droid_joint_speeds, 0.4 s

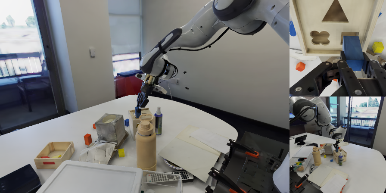R joints -33 51 23 -92 10 145 -85, 715 -95 186, 21 35 -91, -84 54 2, 30. Camera 120 524 595, 62 -70 -36, -76 -65 -2

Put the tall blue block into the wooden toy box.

[0.00, 0.01, 0.00, 0.00, 0.00, 0.00, 0.00, 1.00]
